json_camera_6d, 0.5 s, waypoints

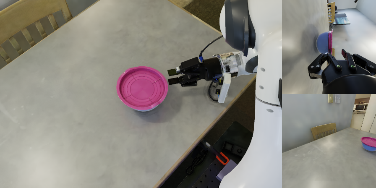R 103 -56 998, -98 20 -1, -9 -50 -86, 50. Camera 950, 0 -49 -87
{"arm": {"position": [0.103, -0.056, 0.998], "rotation": [0.180, 0.843, -0.507, -0.090, -0.499, -0.862], "gripper": 0.050}}

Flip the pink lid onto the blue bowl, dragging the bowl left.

{"arm": {"position": [0.090, -0.049, 0.997], "rotation": [0.177, 0.856, -0.485, -0.115, -0.472, -0.874], "gripper": 0.049}}
